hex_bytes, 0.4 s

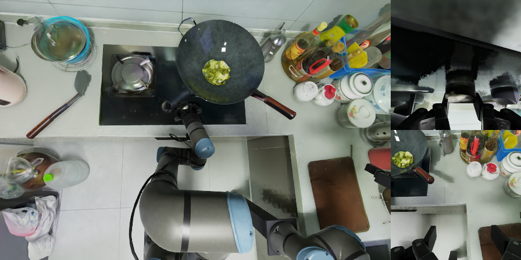R 582 433 -34, -1 88 47, 100 0 2, 88. L 21 823 250, -28 59 76, -93 0 -36, 43. Camera 848, 10 98 14, 99 -10 0

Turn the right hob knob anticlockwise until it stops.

8008008008008008000007F780D8075567FD6195CD
